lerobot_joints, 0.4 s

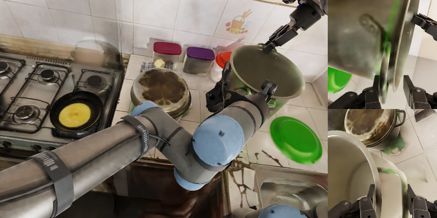R joints -109 -107 -68 -111 122 -73, 522 -561 354, -5 57 -82, 73 -54 -42, 42. L joints -148 -118 -88 7 86 -99, 307 -408 371, 43 -84 -33, 30 -22 93, 34. Camera 80 3 751, 52 -26 -81, -27 -95 13
{"right_j1.pos": -109.4, "right_j2.pos": -107.3, "right_j3.pos": -68.3, "right_j4.pos": -110.6, "right_j5.pos": 121.6, "right_j6.pos": -72.5, "right_grip.pos": 48, "left_j1.pos": -148.4, "left_j2.pos": -118.4, "left_j3.pos": -88.4, "left_j4.pos": 6.9, "left_j5.pos": 86.0, "left_j6.pos": -98.9, "left_grip.pos": 39}

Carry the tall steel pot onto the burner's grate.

{"right_j1.pos": -108.3, "right_j2.pos": -107.5, "right_j3.pos": -66.2, "right_j4.pos": -111.1, "right_j5.pos": 122.3, "right_j6.pos": -69.0, "right_grip.pos": 2, "left_j1.pos": -145.6, "left_j2.pos": -115.9, "left_j3.pos": -89.6, "left_j4.pos": 4.8, "left_j5.pos": 82.5, "left_j6.pos": -97.3, "left_grip.pos": 39}
